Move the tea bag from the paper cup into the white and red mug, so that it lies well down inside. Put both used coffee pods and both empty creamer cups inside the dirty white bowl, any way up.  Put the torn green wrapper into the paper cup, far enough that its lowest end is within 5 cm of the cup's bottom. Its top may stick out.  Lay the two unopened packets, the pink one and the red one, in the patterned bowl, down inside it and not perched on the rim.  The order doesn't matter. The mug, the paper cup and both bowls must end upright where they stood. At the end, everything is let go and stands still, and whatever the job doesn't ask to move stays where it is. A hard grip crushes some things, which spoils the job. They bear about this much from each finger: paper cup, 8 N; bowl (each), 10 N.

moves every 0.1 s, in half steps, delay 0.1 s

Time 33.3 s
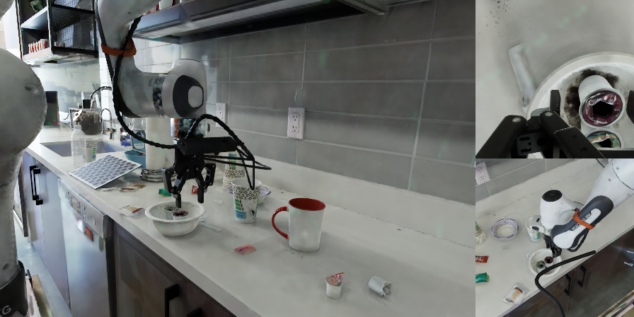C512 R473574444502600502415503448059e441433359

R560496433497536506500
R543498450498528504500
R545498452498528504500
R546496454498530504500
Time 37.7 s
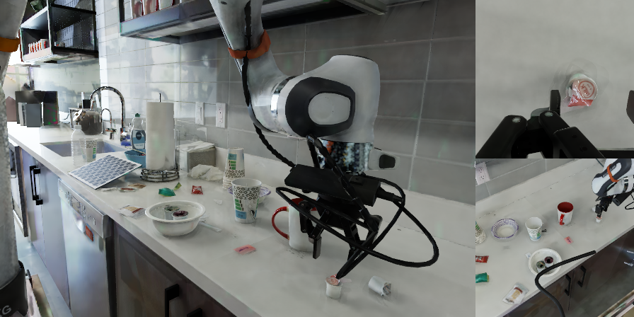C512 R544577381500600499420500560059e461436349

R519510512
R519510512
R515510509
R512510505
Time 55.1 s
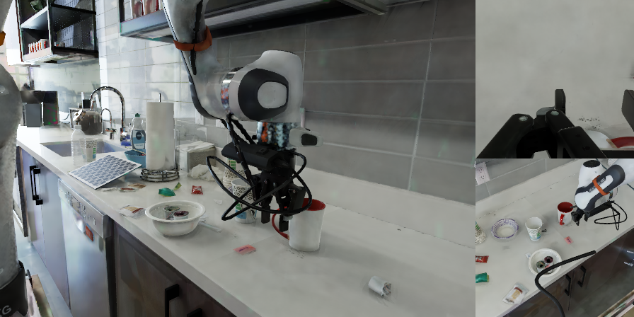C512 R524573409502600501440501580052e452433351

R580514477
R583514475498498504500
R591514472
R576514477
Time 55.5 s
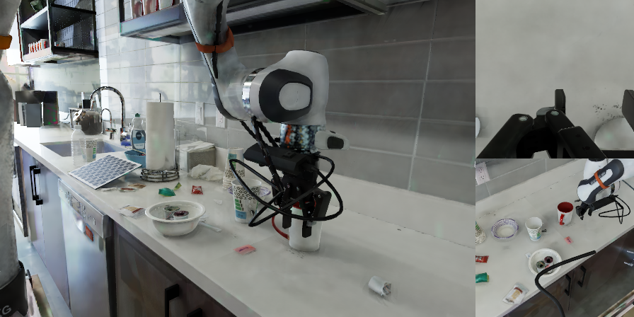C512 R535573403502600500440501580052e456435352

R578516477499498506500
R583516475499498506500
R593516472499498506500
R580516477497496506500
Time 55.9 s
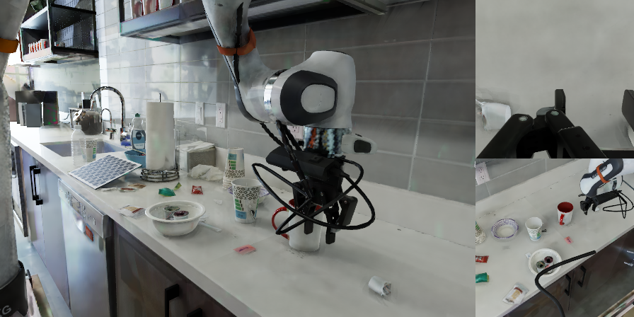C512 R545574398502600501441501581052e461437352

R583516475498496504500
R585516476
R589516474
R576516479499498506500
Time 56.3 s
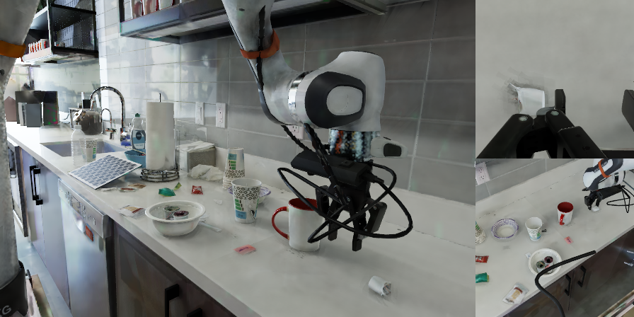C512 R554574393502600500442501581052e465440353

R570520482499498506505
R561524488499496506505
R557526491500496504500
R551526495
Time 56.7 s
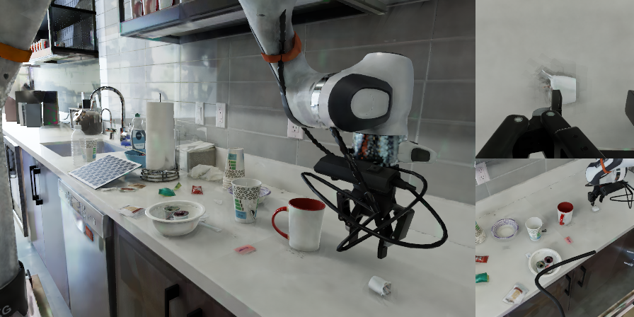C512 R564575388502600500442501582057e471443353

R542522498
R532526501500496504500
R524526504499496506500
R517530508499496506500
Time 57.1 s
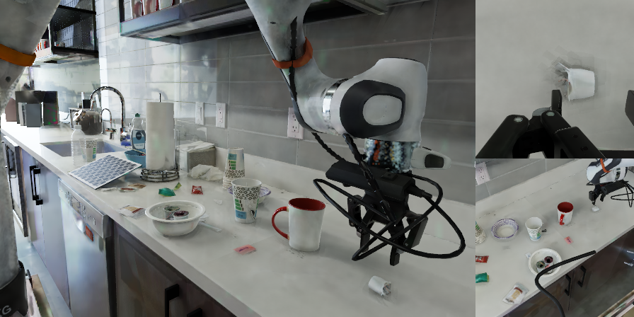C512 R567577386502600500443501582057e474446353

R515530507500496504500
R515530507500496504500
R515528507
R517524510
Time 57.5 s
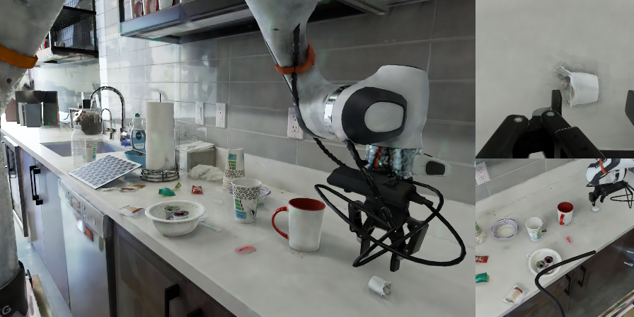C512 R567580386501600499443501582057e475447354

R517518510
R517514510
R517512510
R517512510
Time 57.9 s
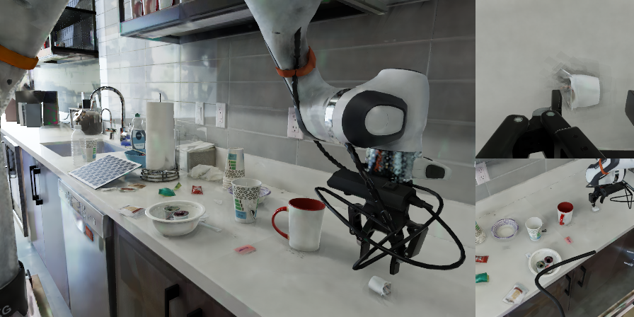C512 R567581386500600499443501582057e476448355

R517512510
R515512507
R510510503
R504504500
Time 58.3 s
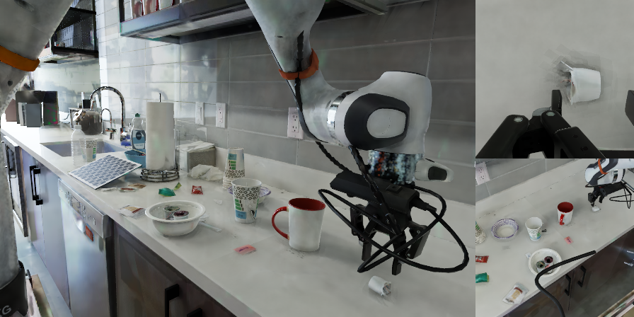C512 R570583387501600500441500581057e477449355

R500500498
R498496498
R496494500
R496496500
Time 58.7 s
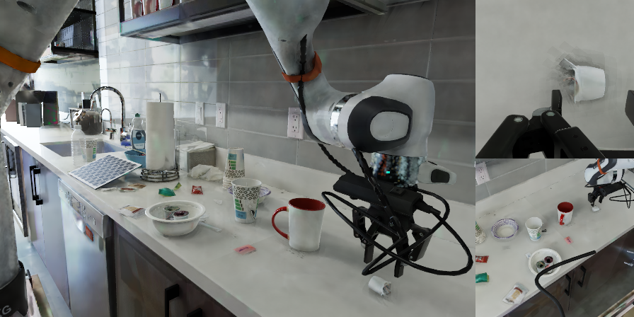C512 R570583387500600500441500581057e478450356

R496496500
R496498500
R496498500
R496498500
R496498500
R496498500
R496498500
R496498500
R496498500
R496498500
R496498500
R496498498
R498514500500498500500
R500528500
R502538502
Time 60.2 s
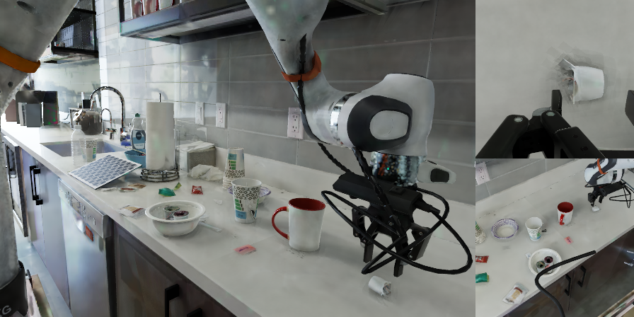C512 R569583387499600499441500581057e478450356

R506544505
R510544505
R513542507
R517538510502496496500
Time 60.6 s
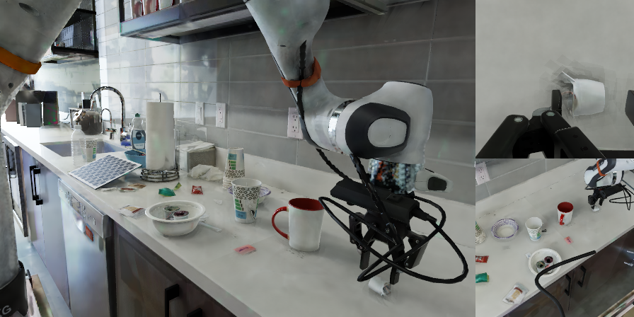C512 R568587386498600499441500581057e478451357

R517536510503496494500
R519536512503496494500
R519536512505496494500
R517530512505498494477
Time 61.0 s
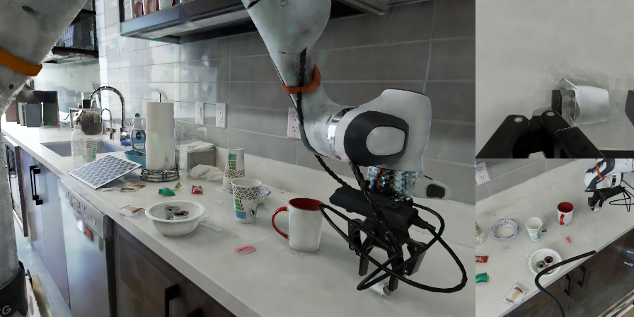C512 R568590386498600498440500580057e479453357

R519524510505498494477
R519520510502498496480
R519516510502498496491
R519516510
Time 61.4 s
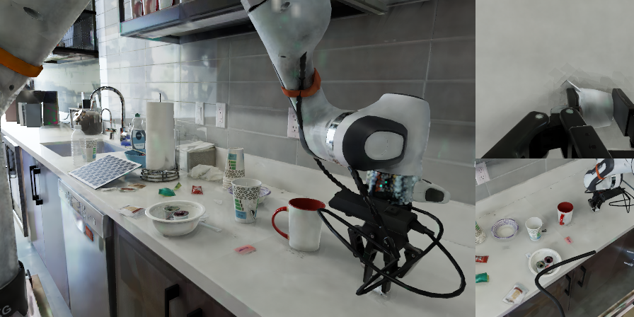C512 R568591386498600499440500580034e480454358

R519516510
R517516510
R516512505
R512508503
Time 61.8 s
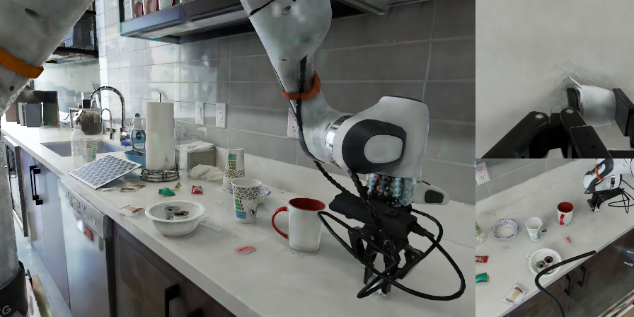C512 R569592387499600499440500580034e481455358

R508502501
R504498500
R500496500500500500465
R496496500500500500465
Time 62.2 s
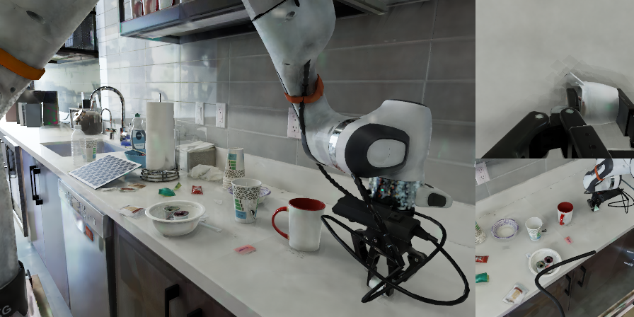C512 R570593388500600500440500580033e482456358

R496498500500500500468
R496498498500500500469
R496498498500500500469
R496498498500500500469
R496498498
R496498498
R496498498
R496498498
R496498498
R496498498
R496498498
R496498498
R496498500
R496498500
hold
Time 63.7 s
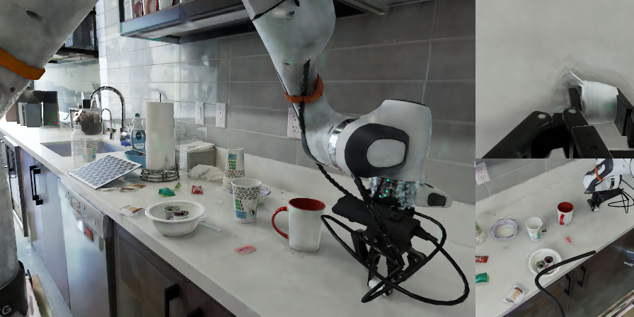C512 R570593387500600500440500580031e482456358

hold
hold
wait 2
R500466502
R498434502
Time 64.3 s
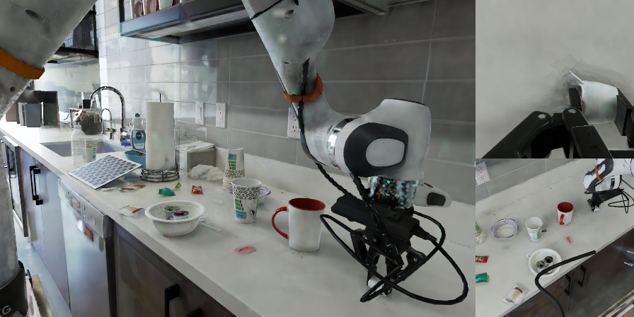C512 R570593388500600500440500580031e481454357

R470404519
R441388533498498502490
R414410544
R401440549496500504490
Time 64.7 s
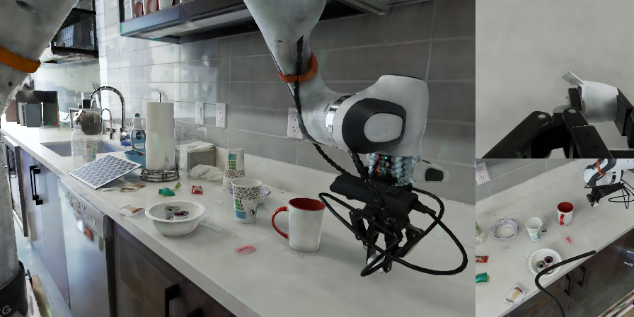C512 R567579393502600502438500578031e475448356

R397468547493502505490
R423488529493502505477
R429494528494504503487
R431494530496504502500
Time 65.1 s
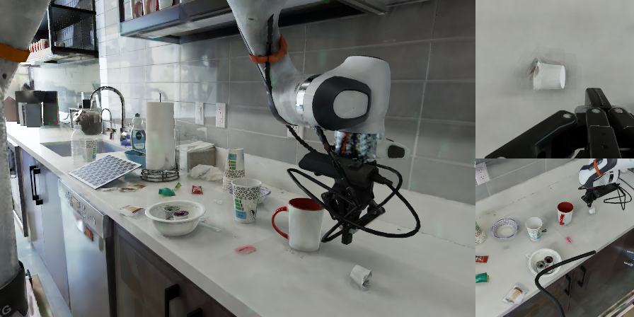C512 R555575400501600502437499577001e468442355

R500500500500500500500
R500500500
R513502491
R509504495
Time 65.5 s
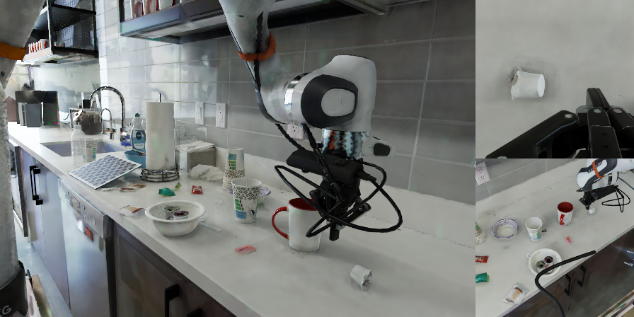C512 R551575402500600502436499577000e466441355

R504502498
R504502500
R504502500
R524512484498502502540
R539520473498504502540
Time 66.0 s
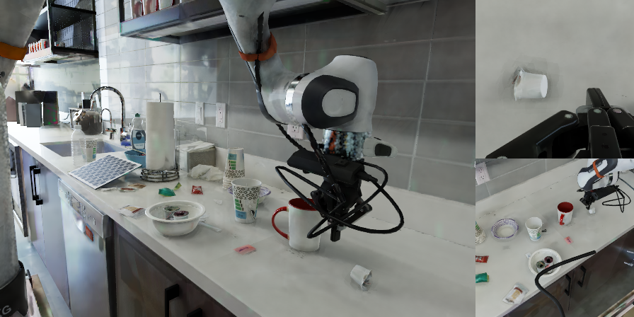C512 R551575401500600502437499577001e466441355

R543522470498504502540
R549526470498504502540
R548526478498502502532
R546524484498502502523
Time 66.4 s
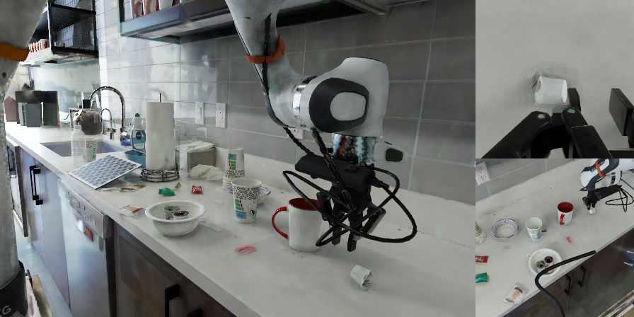C512 R555577395500600501438499578042e468442354

R543522488498502502513
R539520492
R535518493
R533518495
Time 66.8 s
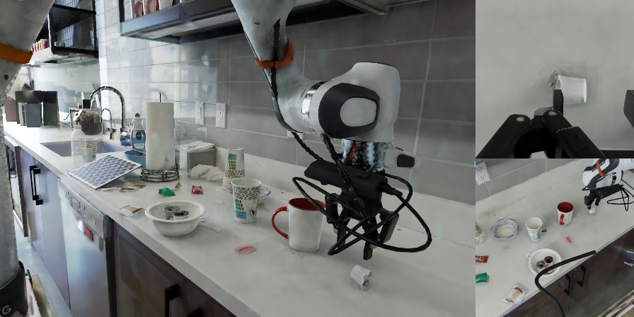C512 R559579393500600500438500579055e470444355

R531518495498502502500
R531516493
R528514497
R524512498
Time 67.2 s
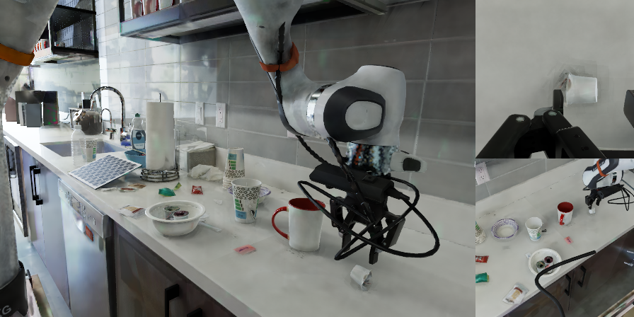C512 R561580392500600500438500579055e472445355

R520510502
R518510504
R516510503
R516510503
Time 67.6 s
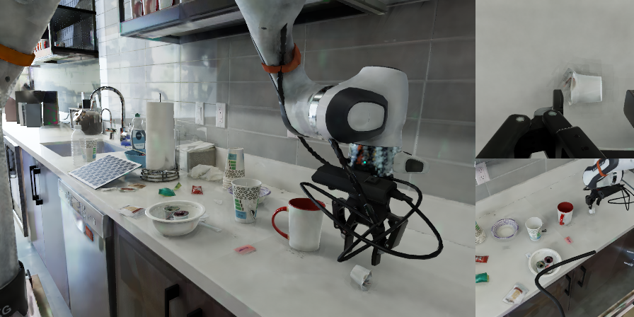C512 R562580391501600500439500579055e473446355

R514508503
R508506503
hold
hold
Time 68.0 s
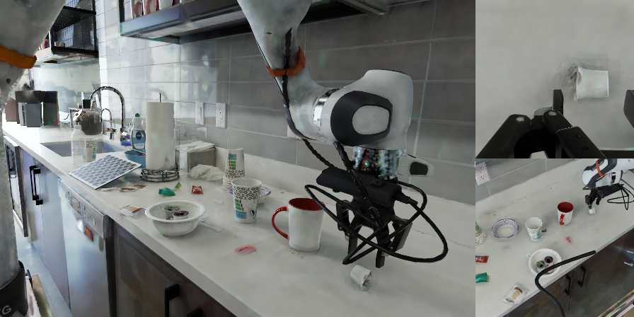C512 R564581392500600500439500579055e474447356

R496498500
R496496500
R496498500
R496498500
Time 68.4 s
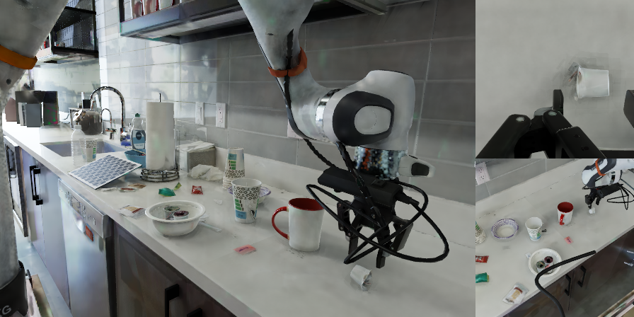C512 R564581392499600499439500579055e474447356

R496498500
R496498500
R496498498
R496498498
R496498498
R496498498
R496498500
R496498500
R496498500
R496498500
R496498500
R496498500
R498516500
R500530502
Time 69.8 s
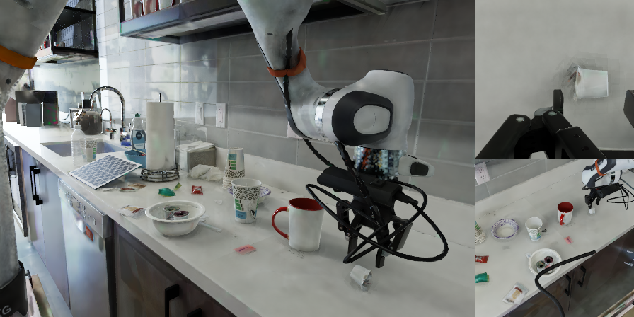C512 R563581392499600499439500579055e474448356

R502540504
R507546507
R511546507
R515544509
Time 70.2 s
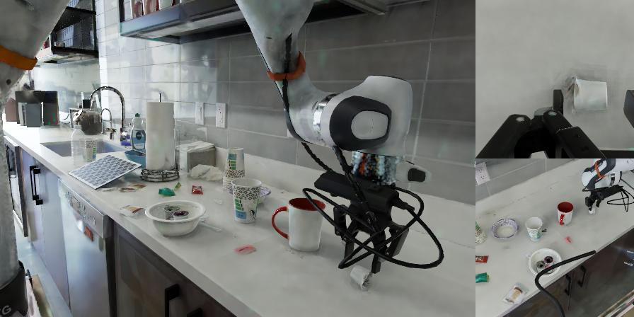C512 R561585391497600499439500579055e475448357

R517540510
R517538512
R517536512
R517536512
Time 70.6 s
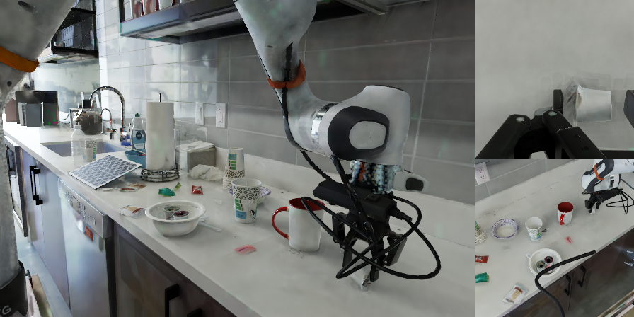C512 R561589391497600498439500580055e476450358

R517530510
R519524510503498494482
R519520510503498494482
R519516512503498494484
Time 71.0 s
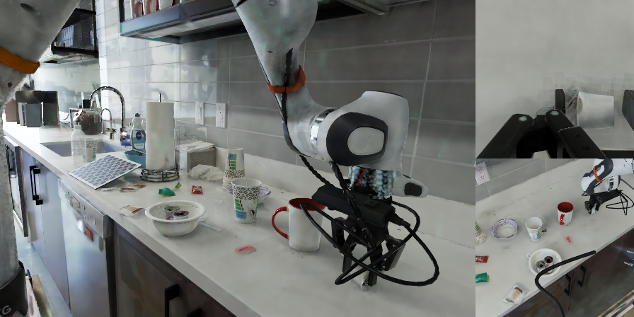C512 R561590391498600498439500579042e477451358

R517516512502498496495
R517516510
R515516509
R516512505
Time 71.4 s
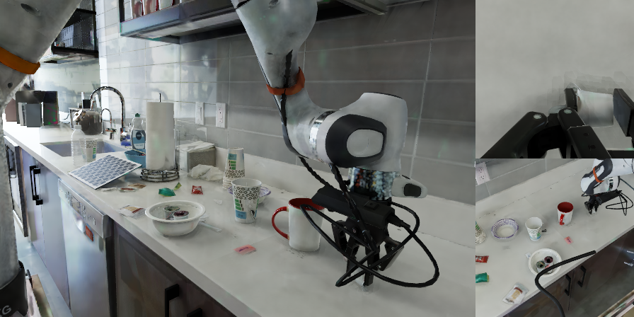C512 R562591392499600499439500579037e477452359

R514506503
R510502501
R506498501
hold
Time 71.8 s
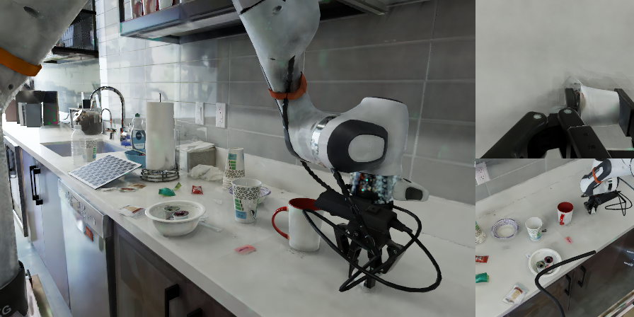C512 R564593392500600499439500579037e478453359

R498498500500500500463
R496498500500500500463
R494498499500500500466
R496498500500500500469
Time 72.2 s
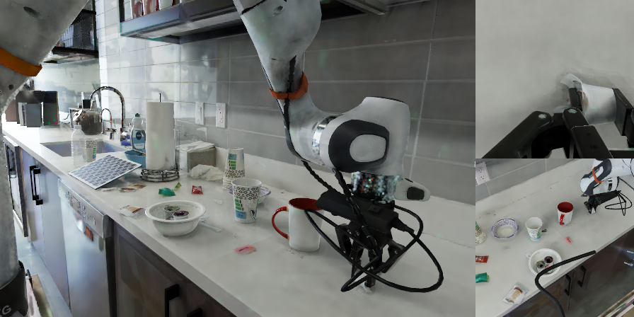C512 R564593392500600499439500579031e479453359

R496498500500502500469
R496498498500502500469
R496498498
R496498498
R496498498
R496498498
R496498498
R496498498
R496498498
R496498498
R496498498
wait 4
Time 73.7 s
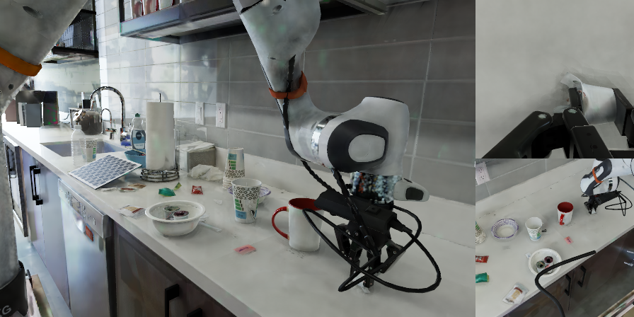C512 R563592392499600500439500579031e478452359

R500466502
R498432504
R470402521500498500490
R438386537
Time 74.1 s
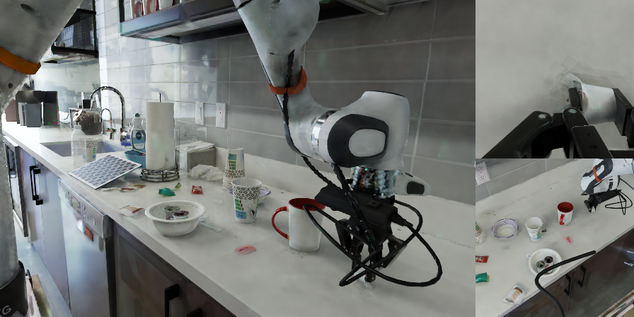C512 R564587394501600501440500580031e475449358

R414410544496496504490
R401440547494496503490
R402470543494496503490
R425490525494496503490
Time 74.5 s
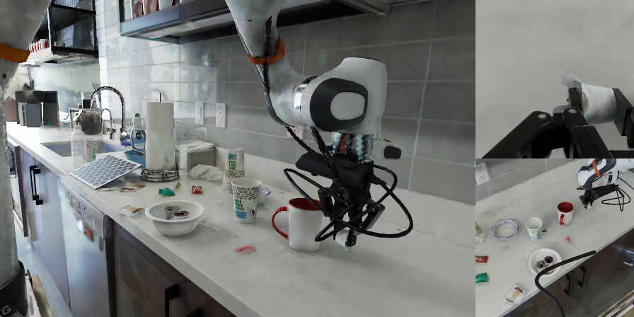C512 R552575403501600502439499579031e467442356

R432494524494496503490
R435494528494498501490
R428490538
R441490535
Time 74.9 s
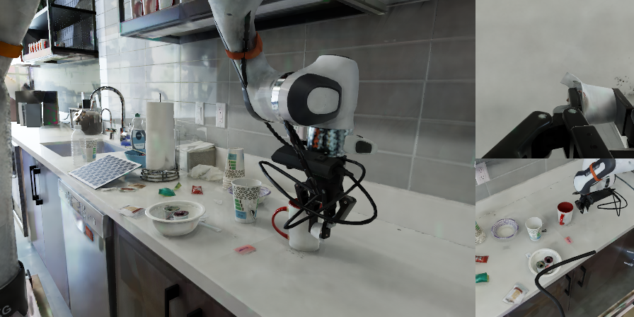C512 R541574408499600501439499579031e462439356

R438490539
R436490540
R430490546498496498490
R444490537
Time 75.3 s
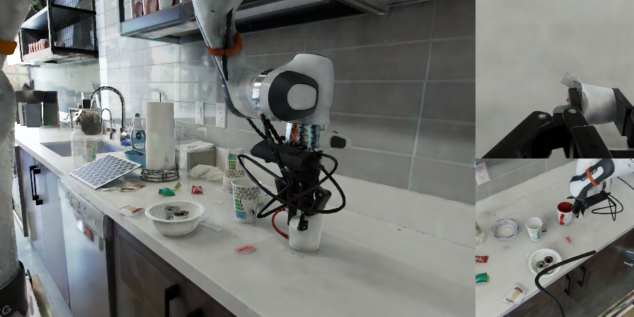C512 R531573415498600500438499579031e457437357

R442490539
R440490539
R432490546
R444492537
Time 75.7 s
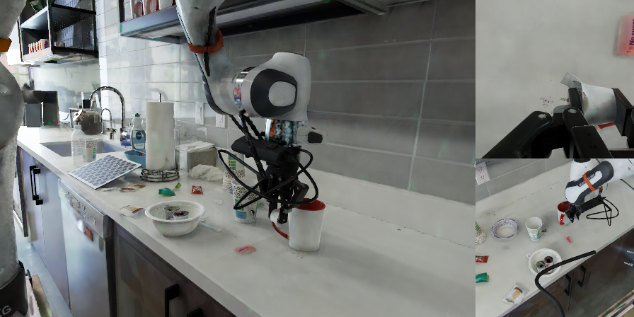C512 R521572421498600500438499578031e454435357

R442490541
R442490543496496498490
R433490548
R446492539
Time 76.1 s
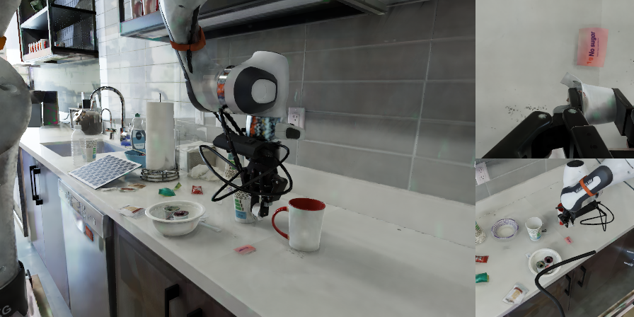C512 R511571428498600500437499578031e450434357

R444490539
R442490541
R434488546
R444490537
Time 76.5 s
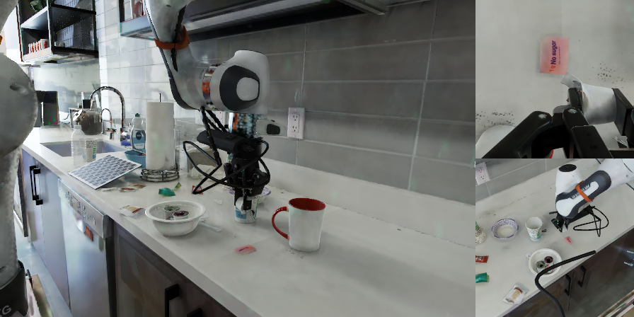C512 R502570435499600501437499578031e447434358

R442490537
R440490539496496498490
R432490544
R445492535
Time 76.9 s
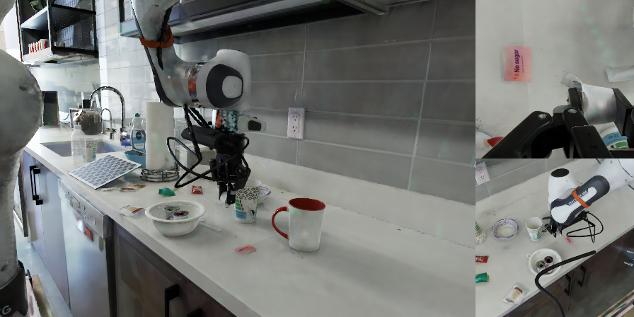C512 R492569442499600501437498577031e445433359

R442490539
R442490541
R433488548
R448490541
